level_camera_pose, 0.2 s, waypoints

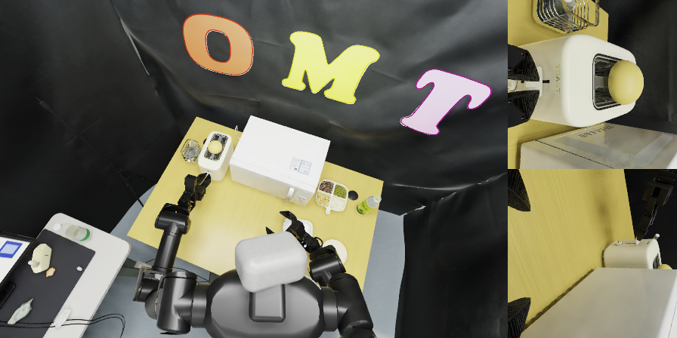R 110 1201 279, -63 50 59, 69 0 73, 92. L -215 1211 507, 27 49 83, 95 -1 -31, 9. Camera 1343, 2 91 41, 100 -2 0
R527800320437550559569500573092 L446803377527549583595499469009

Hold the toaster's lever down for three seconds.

L445793377528541587595500469036
